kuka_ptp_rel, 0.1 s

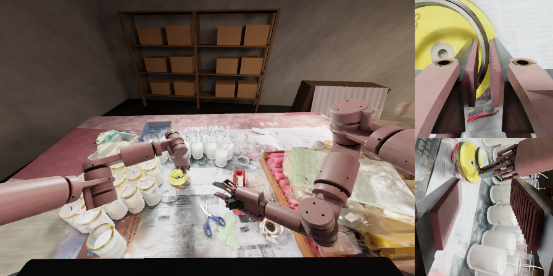R joints -7 86 -18 -124 2 83 29, 383 -39 203, 62 65 -44, 45 16 88, 37. L joints -143 -102 142 -52 -25 79 -57, 595 130 62, 26 -3 -96, -10 -100 0, 8. Torso joints 135. Base. Camera 53 2 703, 80 0 -60, 0 -100 0

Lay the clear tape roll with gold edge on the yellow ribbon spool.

R: GRIP(38.2)
L: PTP_REL {A1 0.46, A2 -0.11, A3 0.18, A4 0.38, A5 0.31, A6 -0.69, A7 -0.05}
L: GRIP(0.0)
